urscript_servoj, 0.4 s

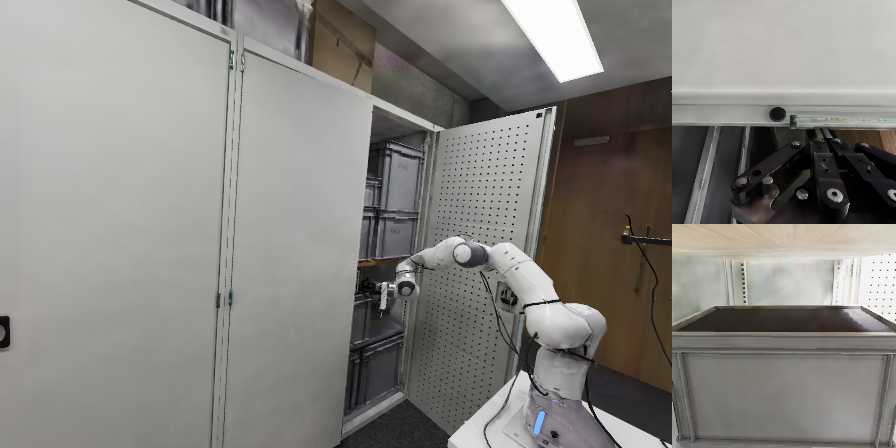R joints -14 51 12 -84 111 121 -52, 842 101 410, 67 74 -3, 3 1 100, 1. Camera -156 972 854, 81 -58 -8, -57 -82 9
servoj([-0.2448, 0.8964, 0.2113, -1.4605, 1.9353, 2.1160, -0.9124])
rq_move(252)

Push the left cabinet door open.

servoj([-0.3232, 0.5290, 0.2490, -2.0554, 1.9424, 1.9822, -1.0794])
